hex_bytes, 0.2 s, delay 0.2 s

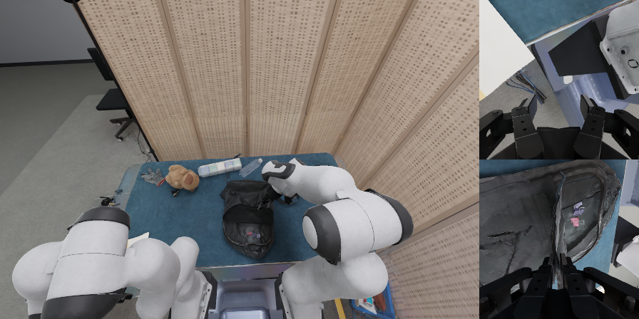R 82 938 456, -52 82 -23, -18 -37 -91, 6. L -526 992 90, 45 89 4, 82 -39 -43, 55. Camera 1091, -3 77 64, 100 3 0

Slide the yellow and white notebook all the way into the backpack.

800800800800800800FFC7CF80490B6C1B2C4475BC
